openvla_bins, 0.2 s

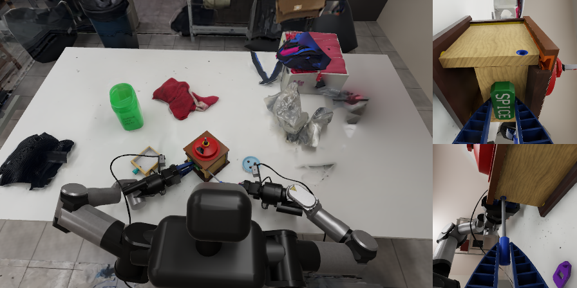R 34 175 1026, -95 -16 27, 19 38 91, 14. L -107 99 1104, 87 -41 28, 1 -56 -83, 28. Camera 1051, 0 -55 -83

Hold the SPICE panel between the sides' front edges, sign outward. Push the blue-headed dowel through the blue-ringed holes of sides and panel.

124 124 130 128 128 128 0 128 128 128 128 128 128 0
